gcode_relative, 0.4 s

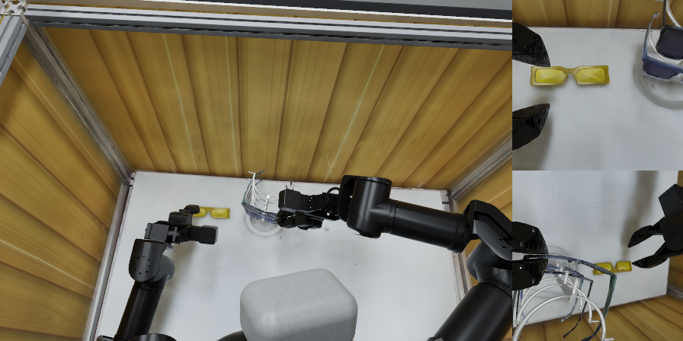R 423 -18 199, 17 51 -84, 99 -8 14, 4. L 457 242 70, 45 -21 -87, -88 8 -48, 48. Camera 41 60 1270, 45 -1 -89, 2 -100 1

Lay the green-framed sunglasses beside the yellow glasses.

T1 G91 G1 X-13.5 Y6.2 Z1.6 A0.1 B0.6 C-0.3 S0.0
T2 G91 G1 X-17.0 Y-3.7 Z12.4 A-1.0 B-3.6 C-1.4 S48.8
